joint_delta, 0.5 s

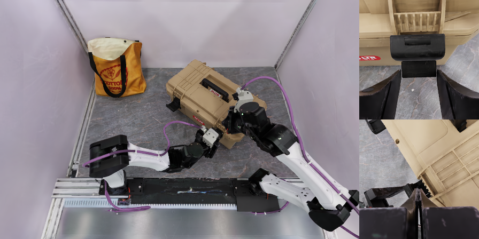R joints 39 50 60 -45 11 25, 212 -146 259, 73 38 -57, 29 -92 -25, 0. L joints -77 95 44 35 -32 -8, 184 -109 140, 71 -67 -23, -69 -72 -1, 51. Camera -166 9 954, 49 3 -87, 1 -100 -3

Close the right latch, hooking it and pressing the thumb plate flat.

L498461533446484510493
